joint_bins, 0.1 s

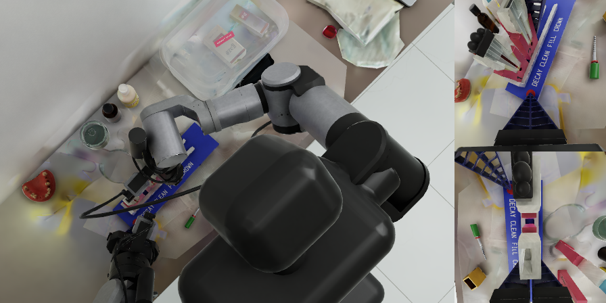R joints -56 -18 58 -83 -52 80 -118, 326 40 46, -2 25 -97, 100 8 0, 5. L joints -10 67 -61 -120 -9 28 62, 274 168 28, 51 -44 -74, -83 -46 -30, 0. Camera 55 67 1439, 14 -13 -98, -69 -72 0

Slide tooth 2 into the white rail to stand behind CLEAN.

128 129 128 129 128 128 128 11 128 128 128 128 128 128 128 0
